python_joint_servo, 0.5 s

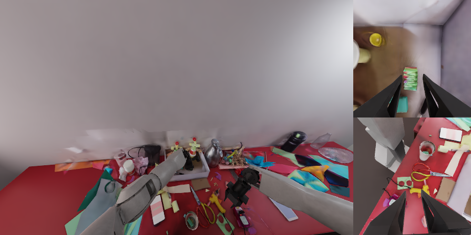R joints -26 -67 58 111 1 3 70, 350 -231 200, -29 41 -86, 82 57 0, 34. L joints 43 7 -62 -44 -8 25 52, 646 -71 43, 3 -37 -93, -99 -12 1, 46. Torso joints -157. Base. Camera 153 62 894, 84 -1 -55, -1 -100 0
right.servo_j([-0.448, -1.175, 1.016, 1.935, 0.019, 0.058, 1.221])
right.gripper.move(0.034)
left.servo_j([0.752, 0.129, -1.090, -0.768, -0.133, 0.444, 0.911])
left.gripper.move(0.046)
torso.move(-0.157)
base.move(0.000, 0.000, 0.000)

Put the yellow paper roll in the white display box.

left.servo_j([0.692, 0.327, -1.007, -1.217, -0.104, 0.629, 0.941])
left.gripper.move(0.056)
base.move(0.000, 0.000, -0.001)
